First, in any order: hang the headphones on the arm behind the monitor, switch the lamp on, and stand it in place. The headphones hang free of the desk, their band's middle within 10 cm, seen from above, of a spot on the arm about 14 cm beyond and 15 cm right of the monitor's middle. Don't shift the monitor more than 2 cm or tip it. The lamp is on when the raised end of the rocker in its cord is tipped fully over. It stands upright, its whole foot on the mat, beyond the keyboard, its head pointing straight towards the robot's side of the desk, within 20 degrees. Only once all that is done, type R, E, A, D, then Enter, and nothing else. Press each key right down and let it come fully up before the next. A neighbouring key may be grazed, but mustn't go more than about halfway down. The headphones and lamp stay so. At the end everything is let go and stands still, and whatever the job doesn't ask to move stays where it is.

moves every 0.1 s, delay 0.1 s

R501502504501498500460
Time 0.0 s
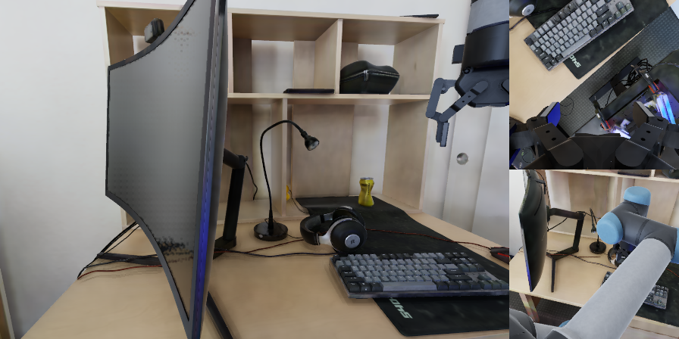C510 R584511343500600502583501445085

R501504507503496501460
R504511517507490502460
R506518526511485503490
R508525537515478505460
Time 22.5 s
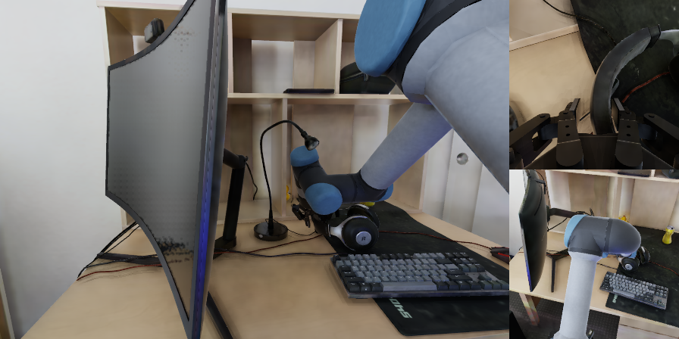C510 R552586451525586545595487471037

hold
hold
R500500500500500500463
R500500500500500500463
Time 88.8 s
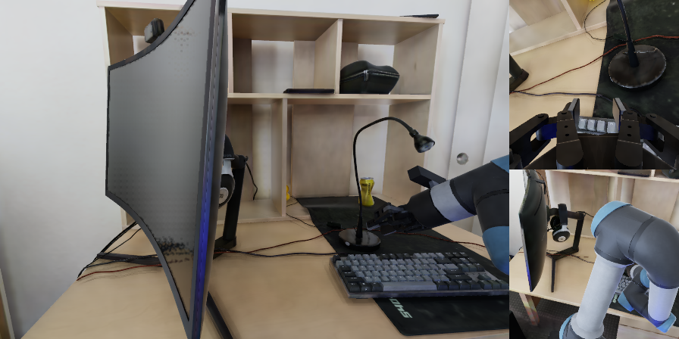C510 R575567395457562566589542518040

R494512469490509508500
R496509477493507506500
R498506486495504504500
R499503492497503502500
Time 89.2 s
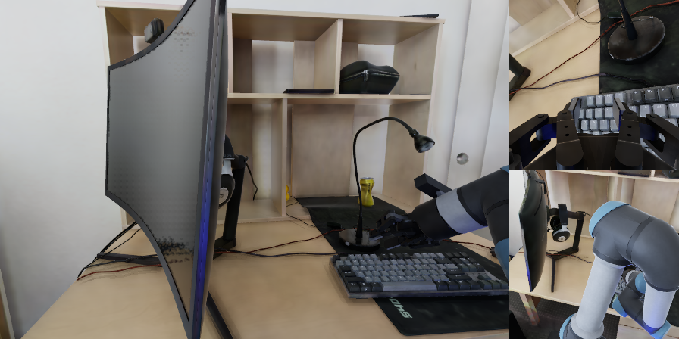C510 R573570387457564564587549508040

R500502496
R501501498
hold
hold
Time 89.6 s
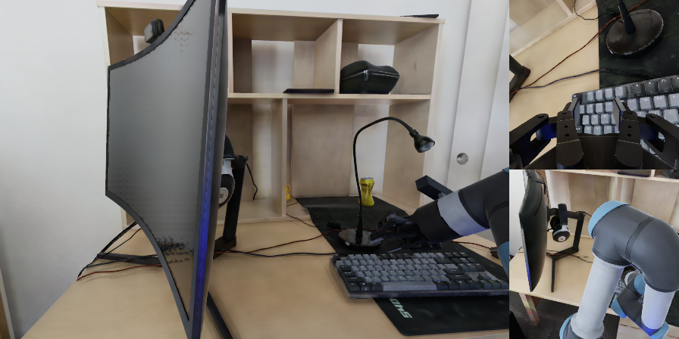C510 R573570386458564564586550507040

hold
hold
R501504501500500500460
R501507501500500500460
R501515501500500500460
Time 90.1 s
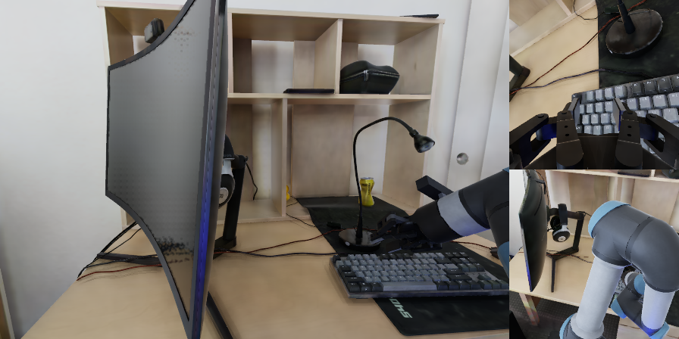C510 R573571386458565564586550506040

R501521500
R501525500500500500470
R500528500500500500485
R500524500
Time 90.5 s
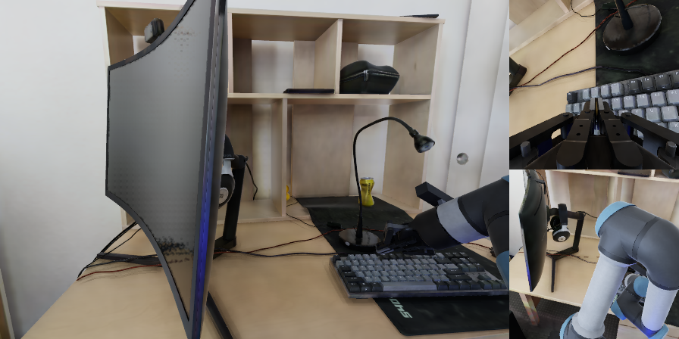C510 R573575386458564564586550506001

R500521500
R500514500
R500509501
R500505501
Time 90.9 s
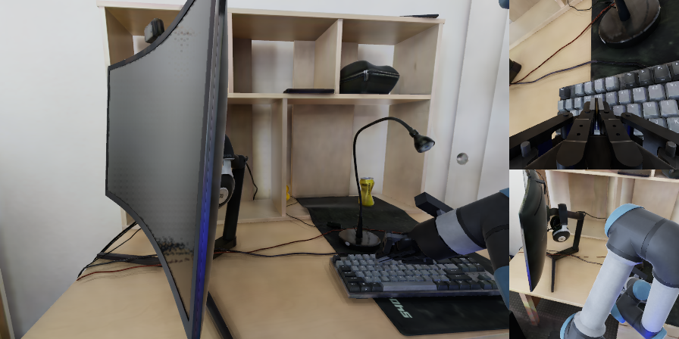C510 R573580386458565564586550506001

R500503501
R500502501
R500502501
hold
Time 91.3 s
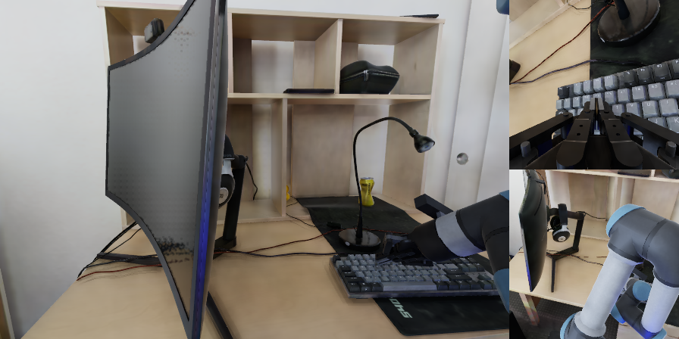C510 R573580386458565564586550506001

hold
hold
hold
hold
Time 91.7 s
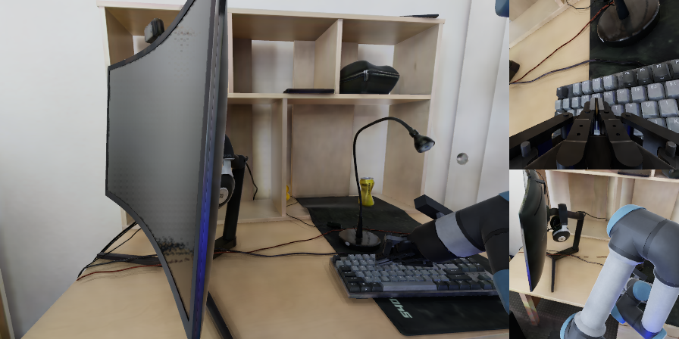C510 R573581386458565564586550506001

R500501500
hold
R500502500
R500503500
R500504500
R500503500
R500503500
